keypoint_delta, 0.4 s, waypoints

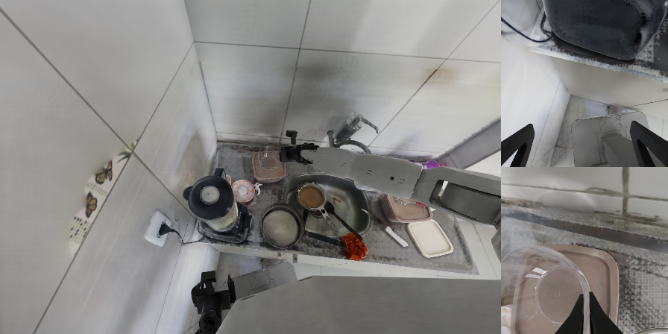R 145 762 501, -36 78 51, 93 30 20, 5. L -125 778 -19, -8 76 64, 99 -1 13, 89. Base. Head -15 61. Camera 1035, 0 87 49, 100 0 0

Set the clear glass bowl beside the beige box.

R499499501475492494527508505 L500501500495499500504499501 B500500500
